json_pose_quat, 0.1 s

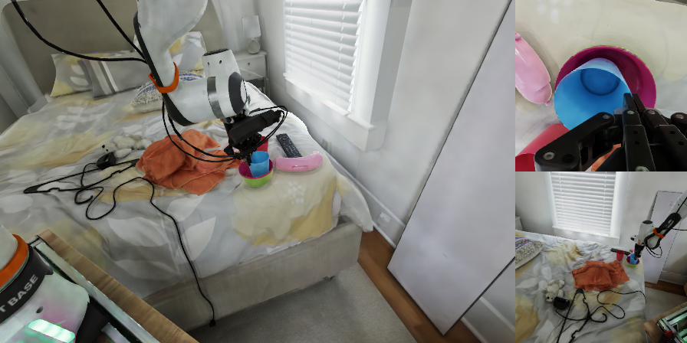R 595 -10 83, 13 -5 -99, -89 43 -14, 3. Camera 44 -428 535, 67 47 -58, 52 -85 -9
{"arm": {"position": [0.595, -0.010, 0.083], "rotation": [0.043, -0.529, 0.845, -0.058], "gripper": 0.003}}

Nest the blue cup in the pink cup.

{"arm": {"position": [0.593, -0.011, 0.090], "rotation": [0.041, -0.529, 0.846, -0.058], "gripper": 0.000}}
